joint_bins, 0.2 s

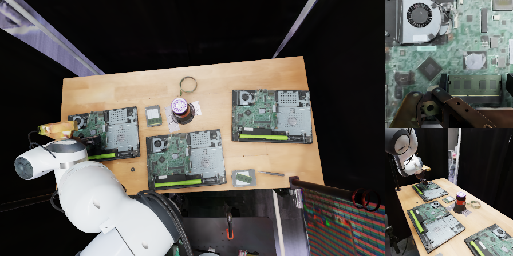R joints 28 55 34 -87 -69 137 -97, 456 600 38, 36 8 -93, 24 -97 0, 77. Camera 424 58 861, 16 10 -98, 13 -99 -8

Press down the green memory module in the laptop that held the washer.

128 128 128 128 128 127 128 236
